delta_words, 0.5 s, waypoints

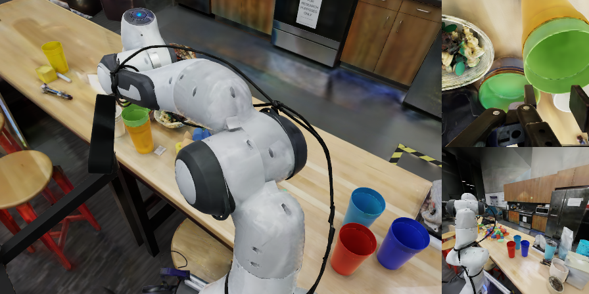R -265 635 813, -23 93 29, -85 -4 -52, 35. Camera 871, 0 73 68, 100 1 0

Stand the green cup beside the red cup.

R right 7 down 50 away 15 tipaway 0 open 1
